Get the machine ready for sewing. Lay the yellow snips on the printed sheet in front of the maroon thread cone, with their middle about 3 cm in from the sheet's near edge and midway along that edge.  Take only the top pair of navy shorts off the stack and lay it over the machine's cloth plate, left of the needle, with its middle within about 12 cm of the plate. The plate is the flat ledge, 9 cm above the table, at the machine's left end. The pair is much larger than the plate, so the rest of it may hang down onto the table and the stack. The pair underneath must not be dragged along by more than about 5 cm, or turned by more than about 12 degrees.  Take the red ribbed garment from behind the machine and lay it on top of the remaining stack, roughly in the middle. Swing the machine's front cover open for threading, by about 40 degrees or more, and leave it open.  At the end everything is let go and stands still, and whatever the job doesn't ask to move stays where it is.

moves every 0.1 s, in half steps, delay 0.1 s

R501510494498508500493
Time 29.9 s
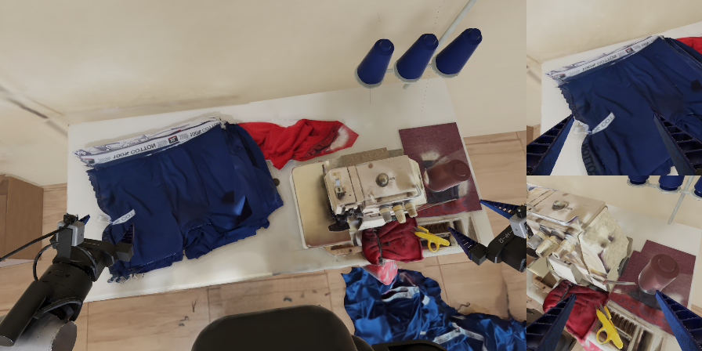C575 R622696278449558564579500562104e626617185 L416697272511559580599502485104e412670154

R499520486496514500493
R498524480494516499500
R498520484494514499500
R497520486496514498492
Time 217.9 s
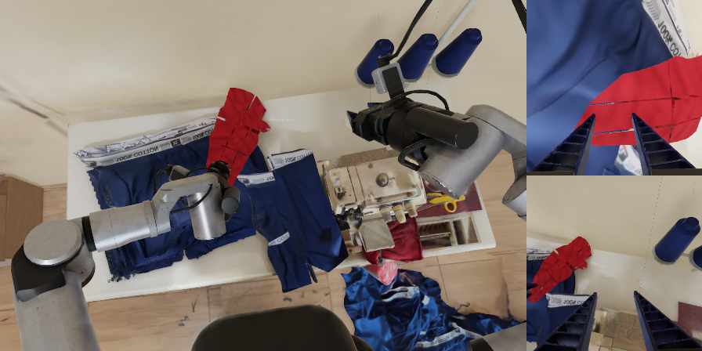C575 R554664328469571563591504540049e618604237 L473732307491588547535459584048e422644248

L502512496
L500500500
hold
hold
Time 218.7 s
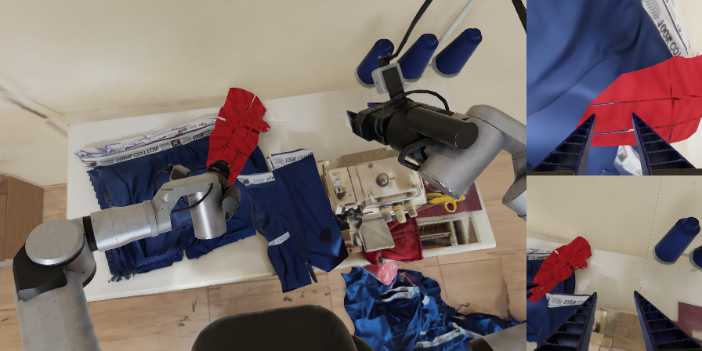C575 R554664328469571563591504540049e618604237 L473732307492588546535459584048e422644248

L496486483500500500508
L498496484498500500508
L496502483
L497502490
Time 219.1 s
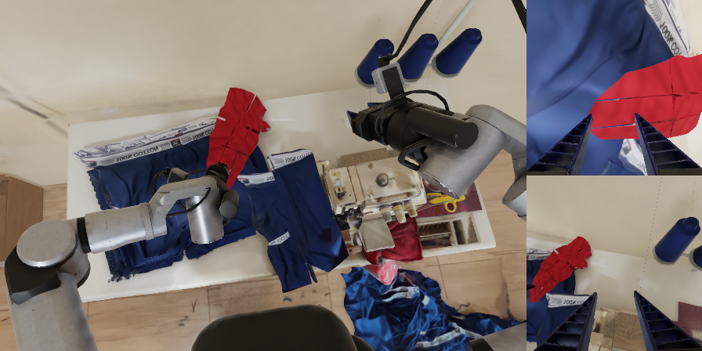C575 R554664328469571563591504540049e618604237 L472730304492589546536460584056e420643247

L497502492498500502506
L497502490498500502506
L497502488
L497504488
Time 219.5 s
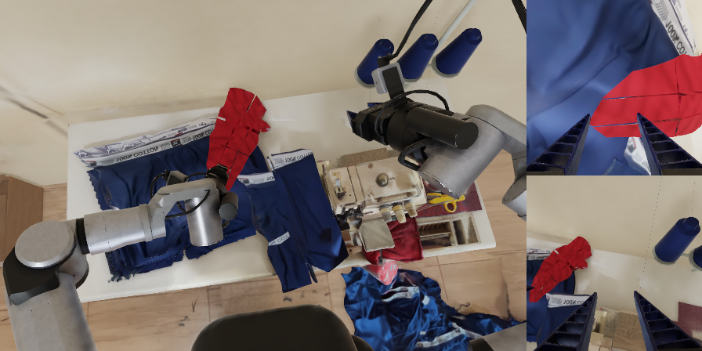C575 R554664328469571563591504540049e618604237 L472730302491589544536461585062e420643247

L495504489498500502500
L497502492
hold
hold
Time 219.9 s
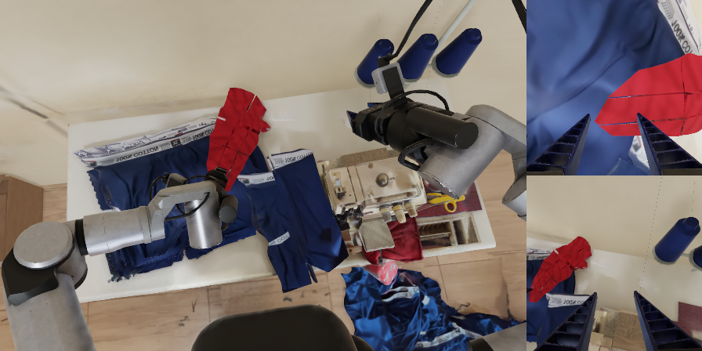C575 R554664328469571563591504540049e618604237 L471730301491590543536462585062e419643247

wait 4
L500506500
L500510500
L500508500
L502508498
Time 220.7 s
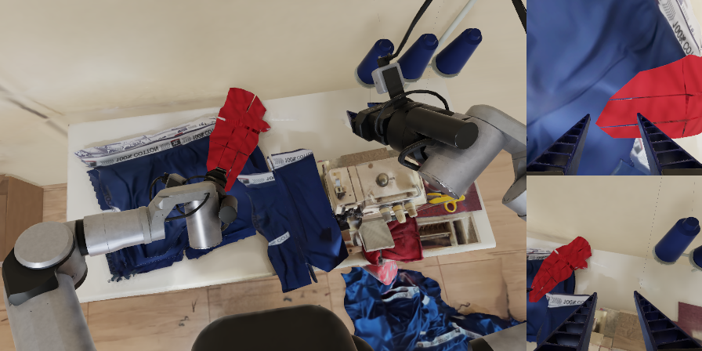C575 R554664328469571563591504540049e618604237 L471731301490589544536462585062e419643247

L502510500
L502510498
L500500500
L500500500
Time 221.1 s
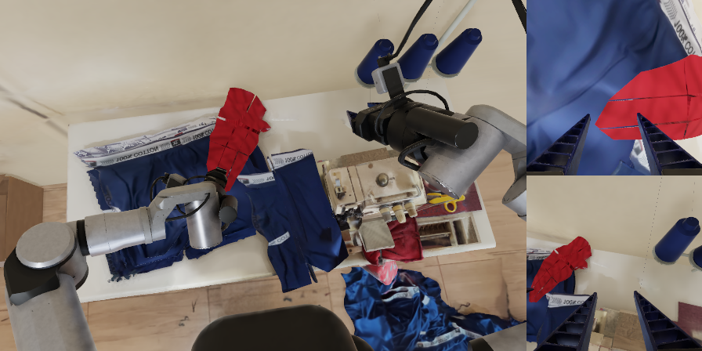C575 R554664328469571563591504540049e618604237 L471732301490589544536462585062e419643247

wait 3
L505492509
L508484517502500498500
L510486521504500498485
L509494515504500498485
L509498511502500498492
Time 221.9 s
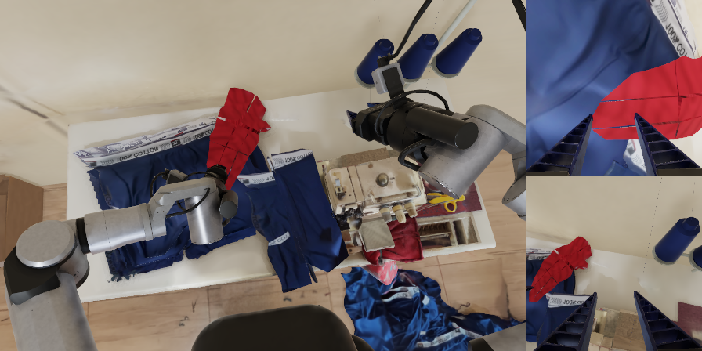C575 R554664328469571563591504540049e618604237 L471730303491589545536461585052e420643247

L509498511
L509498511502500500500
L507498511
L505498509
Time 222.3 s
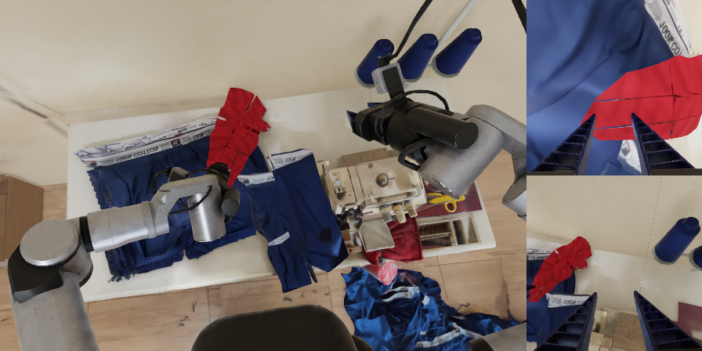C575 R554664328469571563591504540049e618604237 L473730305491589545535460585047e421643248

L504498504
L504500502
hold
hold
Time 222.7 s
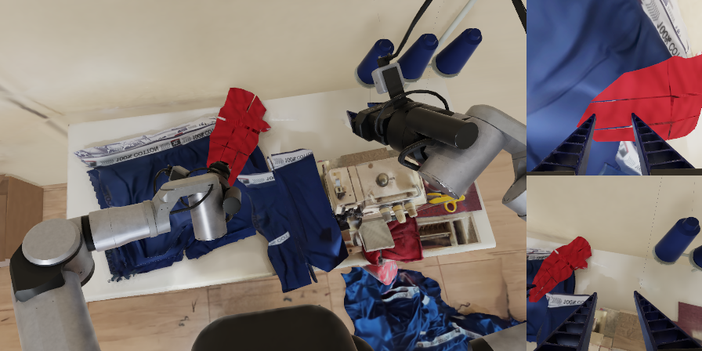C575 R554664328469571563591504540049e618604237 L473730306491588546535460585047e422643248

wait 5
L500504500
L500508500
L500508498
L498510498
L498512498
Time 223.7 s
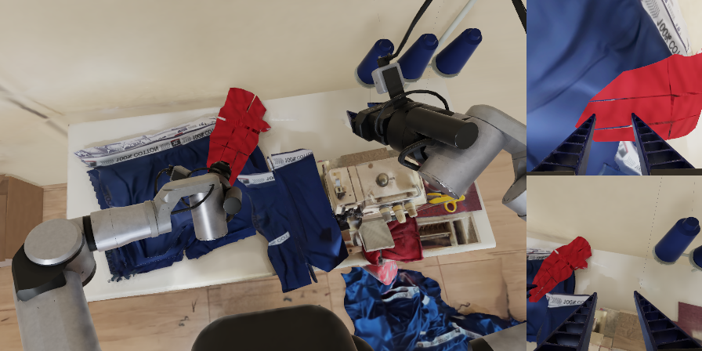C575 R554664328469571563591504540049e618604237 L473731307491588546536460584047e422644248

L498510498
L498510498
L496512500
L496512498
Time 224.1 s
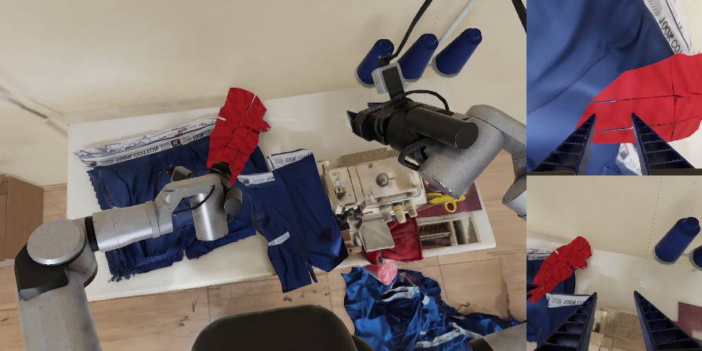C575 R554664328469571563591504540049e618604237 L474732307491588546536459584047e423644248

L500500500
L500500500
L500500500
L498498498
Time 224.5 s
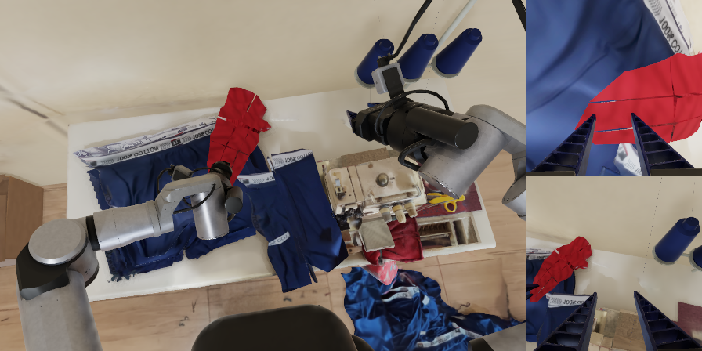C575 R554664328469571563591504540049e618604237 L474732307491588546536459584047e423645248

hold
hold
hold
hold
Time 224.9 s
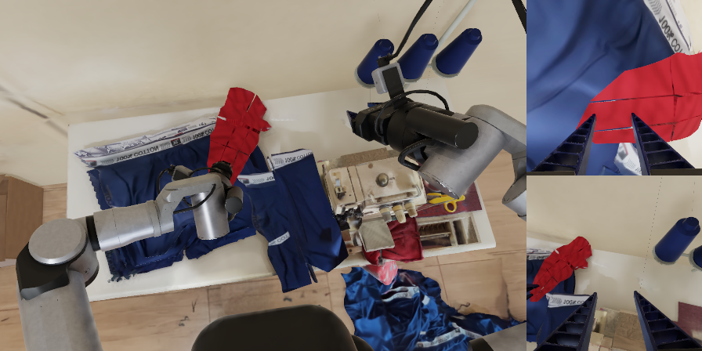C575 R554664328469571563591504540049e618604237 L474732307491588546536460584047e423644248

hold
L498500500502500500460
L498502500502500500460
L498502500500500500469
L500502500500500500489
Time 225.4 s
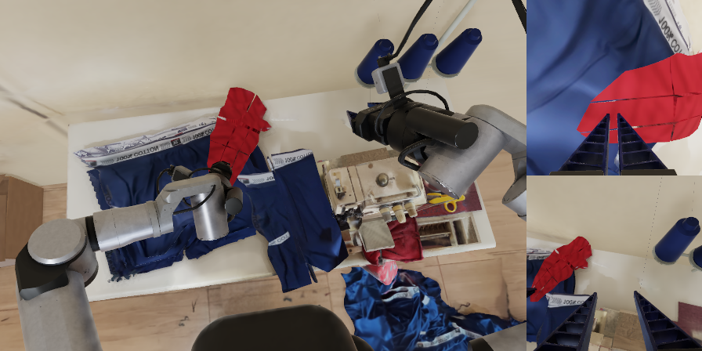C575 R554664328469571563591504540049e618604237 L474732307491588546536459584006e423644248

hold
hold
hold
hold
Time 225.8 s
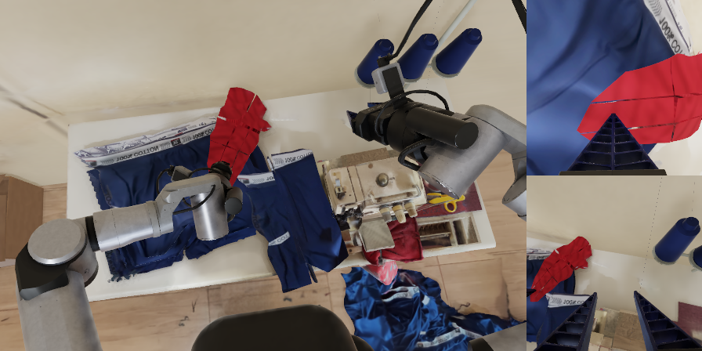C575 R554664328469571563591504540049e618604237 L474732307491588546536459584000e423645248

L500504500
L500506502
L500508504
L500500500
L500500500
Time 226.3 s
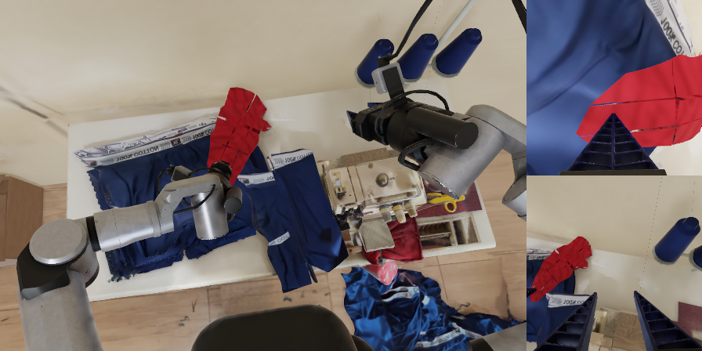C575 R554664328469571563591504540049e618604237 L473733307491588547535459584000e423645248

hold
hold
hold
hold
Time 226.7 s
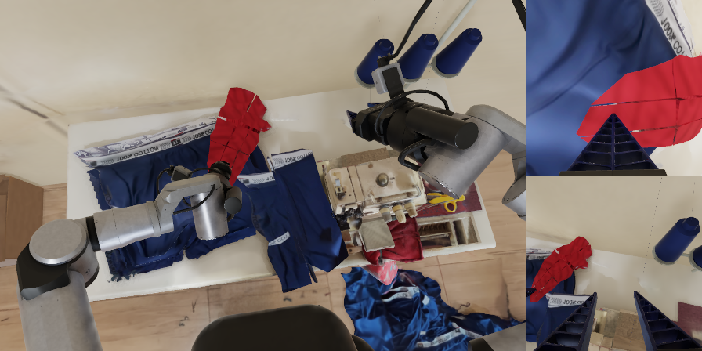C575 R554664328469571563591504540049e618604237 L473733307491588547535459584000e423645248

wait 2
L504488504500500500514
L505474509500500500514
L507476513502500498540
L505488511504500498533
L503494508504500498519
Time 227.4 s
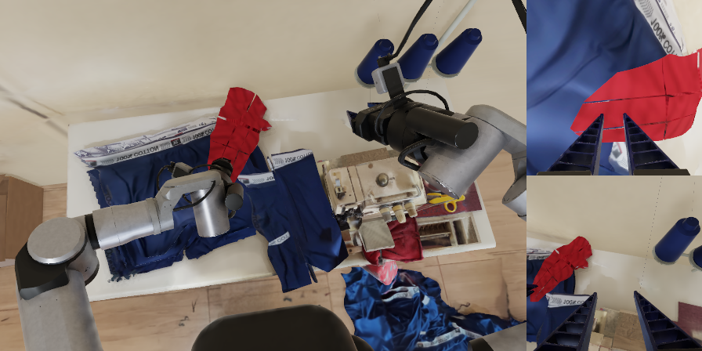C575 R554664328469571563591504540049e618604237 L474730309491588547536459584035e423644249

L505496509
L505496509502498498500
L505496509
L504496504
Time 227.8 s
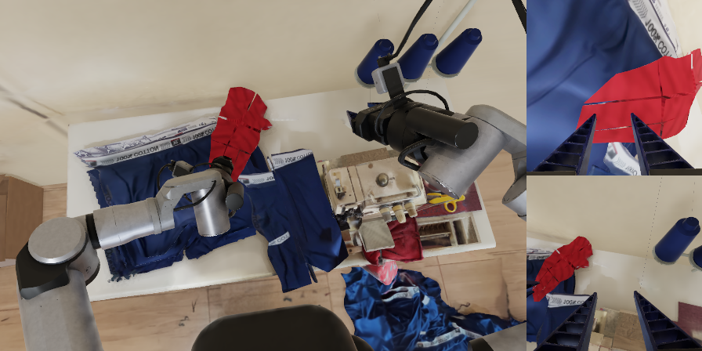C575 R554664328469571563591504540049e618604237 L475729310492587549535457583046e424644249

L502496502
L500498502
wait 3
L500502502
L500508500
L500506500
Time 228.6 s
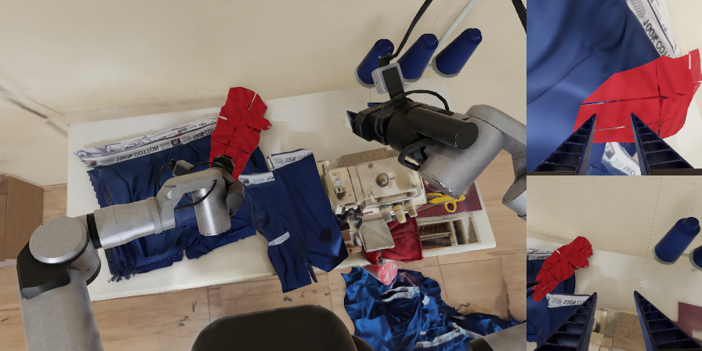C575 R554664328469571563591504540049e618604237 L475729311492587549535456583046e424644249

L500510498
L498512498
L498510496
L498510498
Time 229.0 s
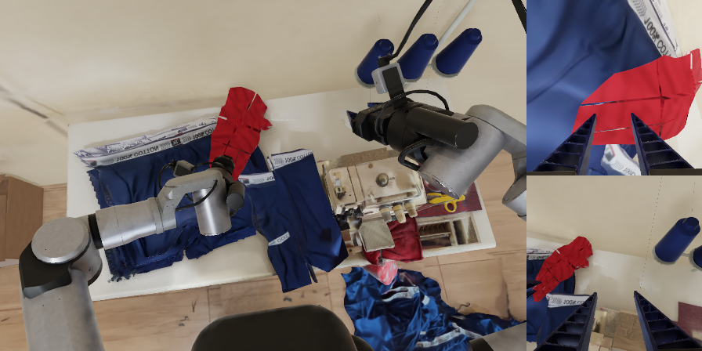C575 R554664328469571563591504540049e618604237 L476730311492587549535456583046e424645249

L500514498
L498512498
L498510496
L498512498
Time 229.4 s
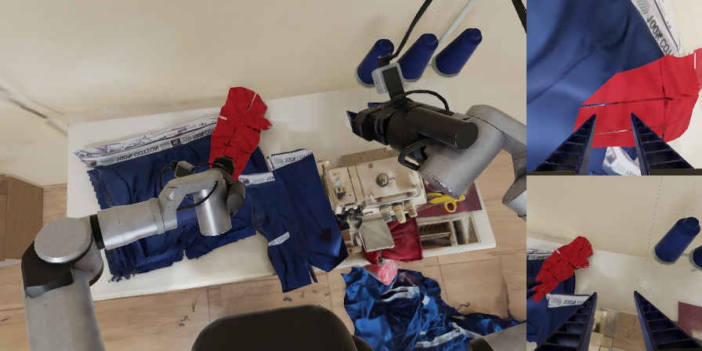C575 R554664328469571563591504540049e618604237 L476732311492587549535456583046e425645249

L498512496
L500500500
hold
hold
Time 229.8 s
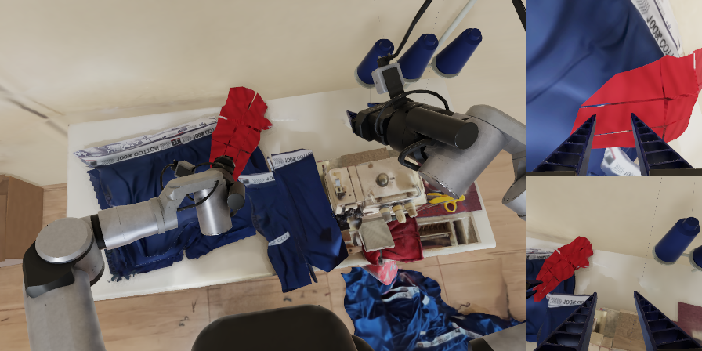C575 R554664328469571563591504540049e618604237 L476732312492587549534456583046e425645249

hold
hold
L500506500500500500490
L500508500502500500490
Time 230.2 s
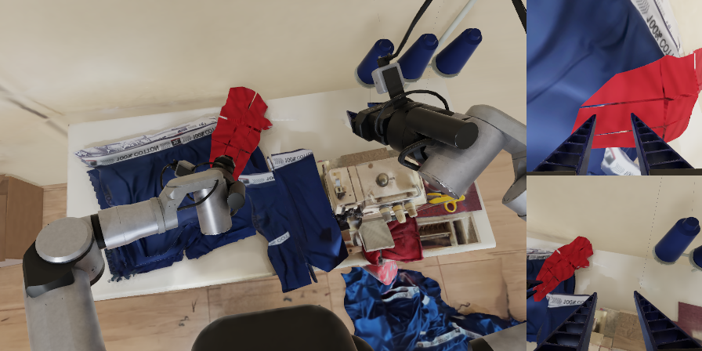C575 R554664328469571563591504540049e618604237 L476732312492587549535456583044e425645249

L500510498502500500483
L498512496500500500488
L500510496498500500482
L498510498498500500487
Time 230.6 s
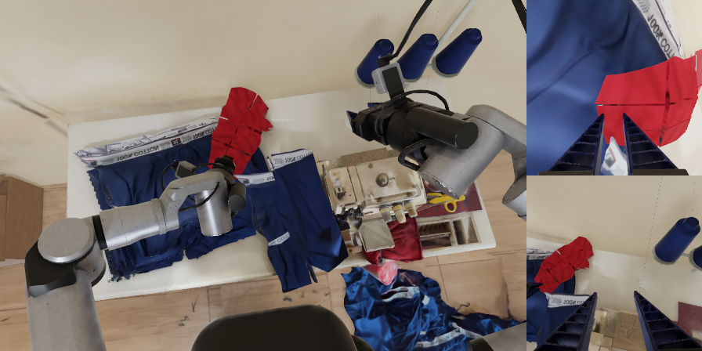C575 R554664328469571563591504540049e618604237 L476733312492586550534455582023e425646249

L498508498500500500481
L498506496500500500487
L498506496498500500491
L498504496498500500491
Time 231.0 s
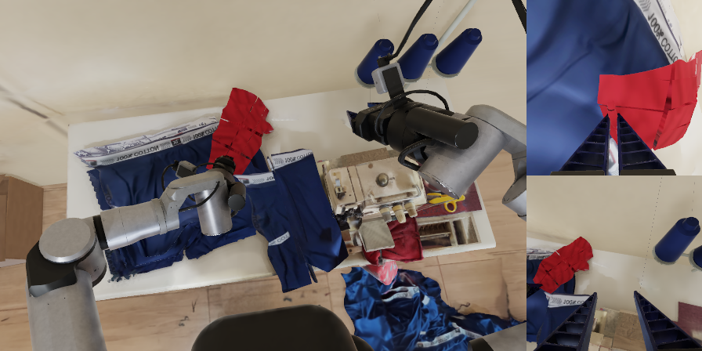C575 R554664328469571563591504540049e618604237 L476733312493586550534455582011e426647249

L496504496498500500491
L498504496
L498504496
L498504496
L498502498
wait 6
L494486495496502502491
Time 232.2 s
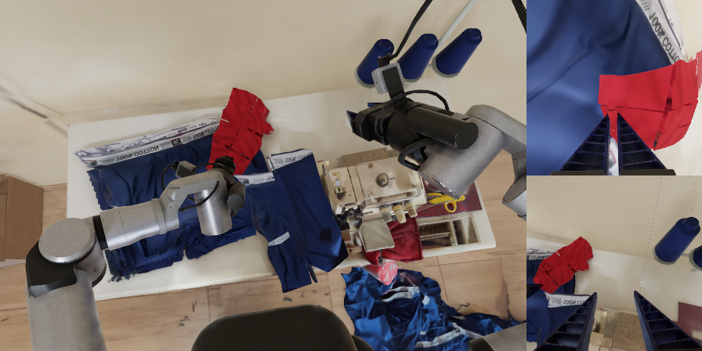C575 R554664328469571563591504540049e618604237 L476734312493586550534455583011e425646249

L491468493492504503491
L484456496491506505491
L484452502494508503491
L468456499493512505491
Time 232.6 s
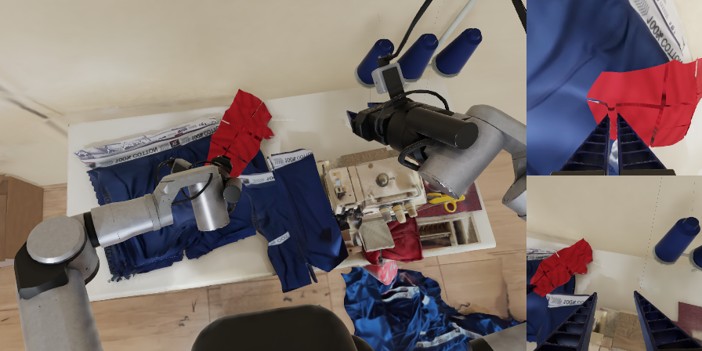C575 R554664328469571563591504540049e618604237 L473729309492590544539463584011e423642249

L452460495493516505491
L444464493491516505491
L445466491493516505491
L445472491496518504491
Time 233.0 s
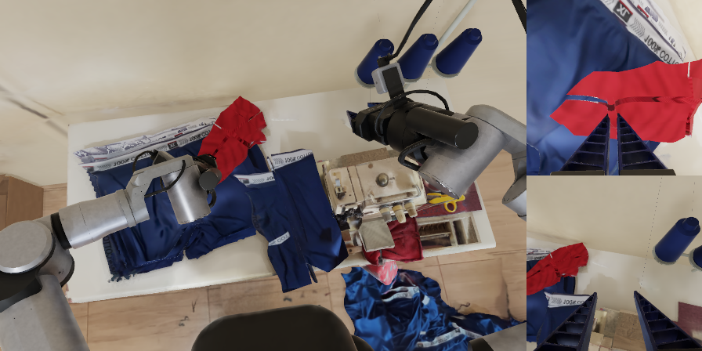C575 R554664328469571563591504540049e618604237 L463723306492592537550471582011e415635246

L443478488496518504491
L447484491496514504491
L457488492498510502491
L464490495500508502491
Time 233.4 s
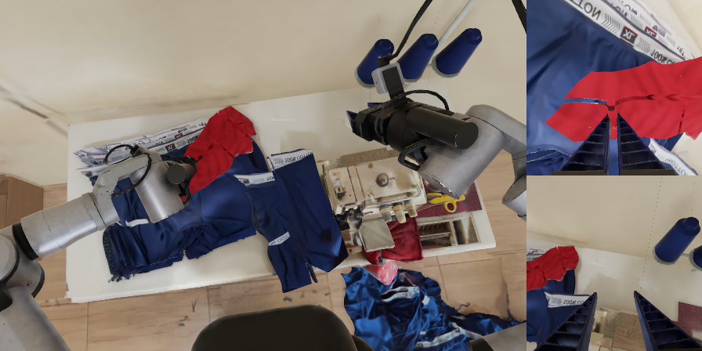C575 R554664328469571563591504540049e618604237 L451719303494594534560476576010e407630241

L480492498
L486494499500506500491
L484494496500506500491
L480494498500504500491
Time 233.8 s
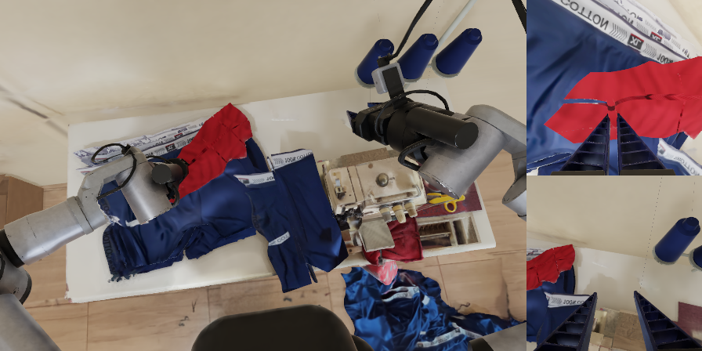C575 R554664328469571563591504540049e618604237 L447719302495594533564477574010e404628238

L486494499
L488494501500504502491
L490496503
L490494503
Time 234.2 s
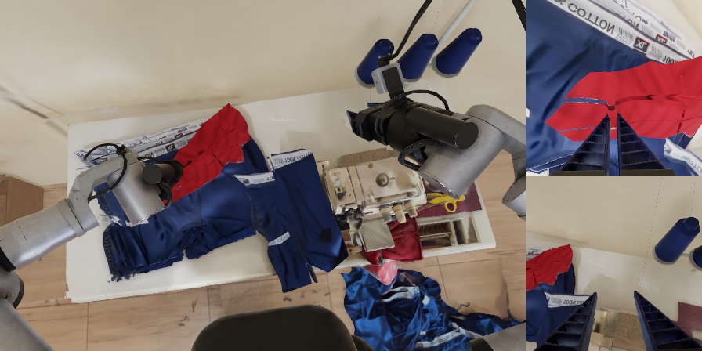C575 R554664328469571563591504540049e618604237 L444718300495594532566479572010e402627236

L488494503502502500491
L490494501
L494496501
L498496504
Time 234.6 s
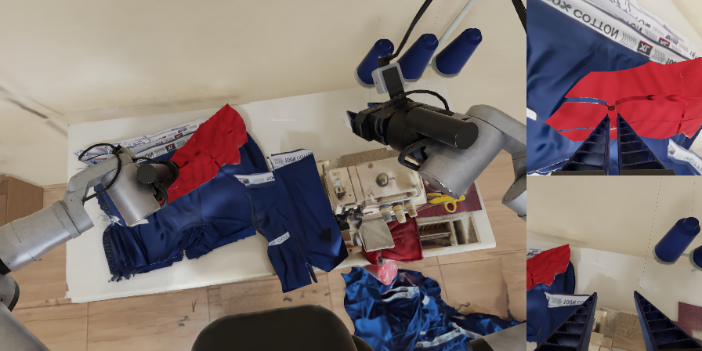C575 R554664328469571563591504540049e618604237 L442718300495594532566479572010e401627235

L499496506
L499496506
L502496504
L502496504
L500496504
L500496504
L500496504
L500496502
L500498502
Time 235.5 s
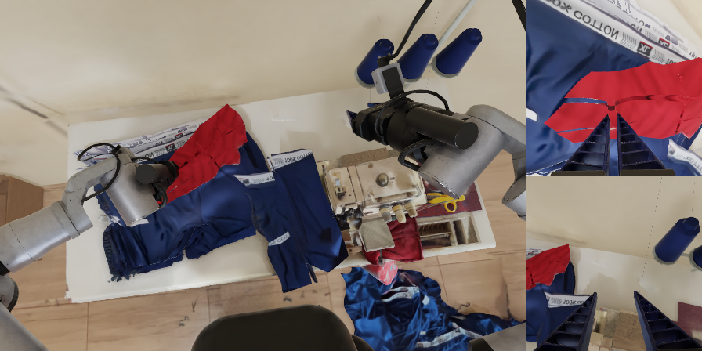C575 R554664328469571563591504540049e618604237 L441718300495594533567479571010e400627235

hold
hold
L483502484500502500491
L465504468
L454508455498502502491
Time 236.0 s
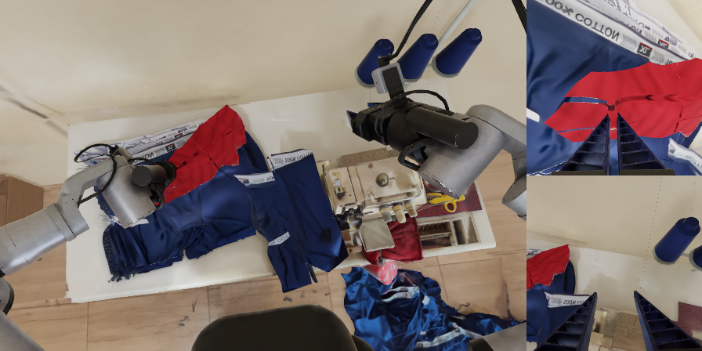C575 R554664328469571563591504540049e618604237 L439717299496594534567478571010e398626233

L454510451
L453510451498504500491
L453512451
L456516454
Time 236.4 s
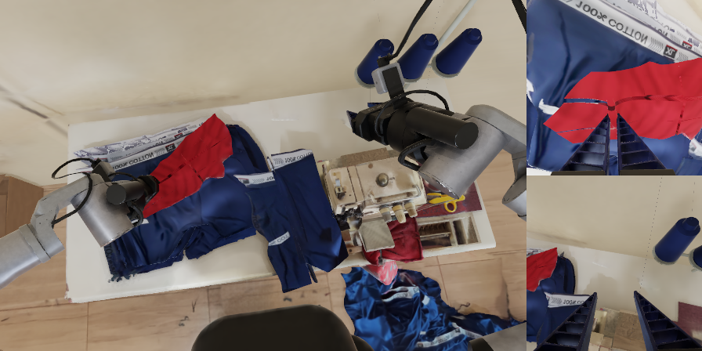C575 R554664328469571563591504540049e618604237 L429718290496594534569478569010e392623224

L458520454498502500491
L462524458
L463528462498502500491
L469530467
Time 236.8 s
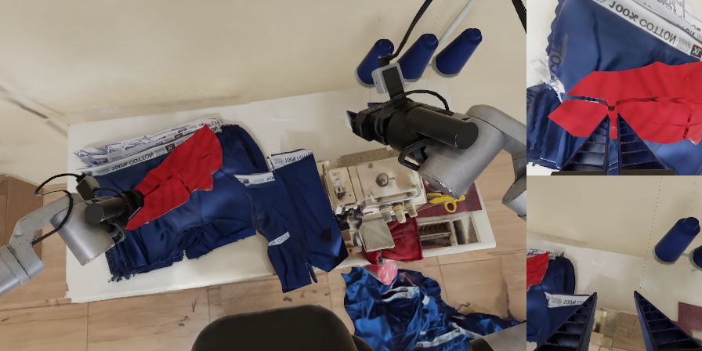C575 R554664328469571563591504540049e618604237 L421722283497594534570478568010e388621216

L473526469
L480522474
L486520481
L489520485
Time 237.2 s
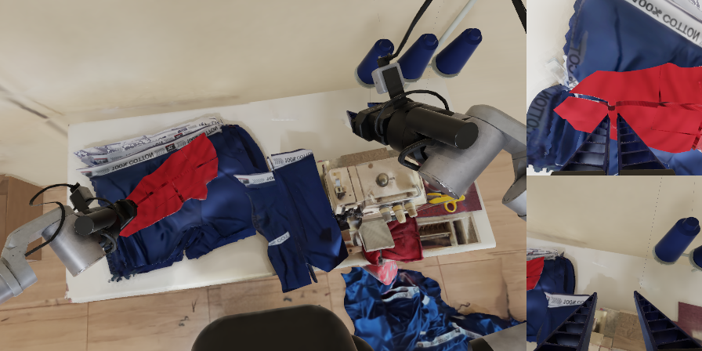C575 R554664328469571563591504540049e618604237 L416726278497594534570478568010e386621212

L489516487498502500491
L491512489
L493512491
L495512491
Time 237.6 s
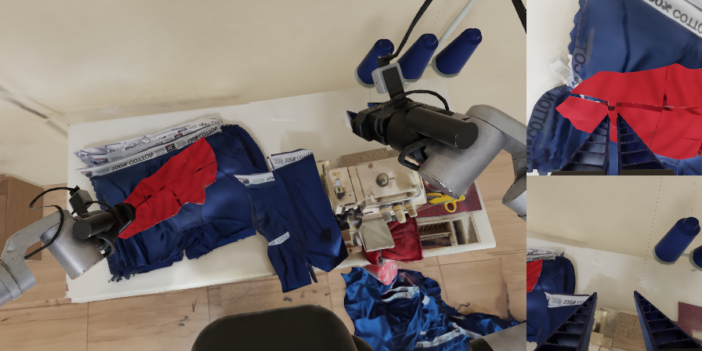C575 R554664328469571563591504540049e618604237 L415729277497594533571478567010e386622211

L495514491
L497514492
L497514492
L499510494
